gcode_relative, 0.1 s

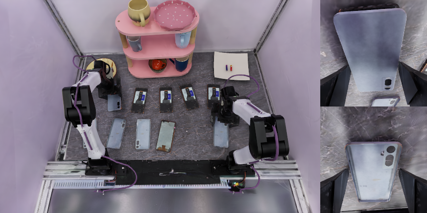R 224 -284 20, 17 -3 -98, -15 -99 0, 85. L 404 310 26, 25 -10 -96, 8 -99 13, 80. Camera -166 -2 989, 46 4 -89, 0 -100 -4

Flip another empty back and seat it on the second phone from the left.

T1 G91 G1 X0.6 Y-0.1 Z-0.2 A0.0 B0.0 C0.0 S85.4
T2 G91 G1 X0.0 Y0.0 Z0.0 A0.0 B0.0 C0.0 S67.1
